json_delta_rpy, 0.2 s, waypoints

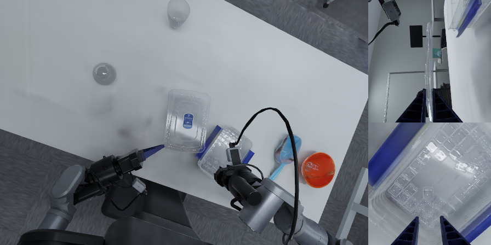R 215 -157 97, 13 7 -99, 51 -86 1, 27. L 201 93 135, 68 -73 0, 0 0 -100, 10. Camera 278 172 852, 4 -16 -99, 39 -91 16

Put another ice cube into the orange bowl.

{"right": {"position": {"x": 1.1, "y": 2.3, "z": -32.5}, "rotation": {"roll": -0.2, "pitch": 0.4, "yaw": 0.0}, "grip": 0.26}, "left": {"position": {"x": 0.0, "y": 0.2, "z": 0.1}, "grip": 0.00}}
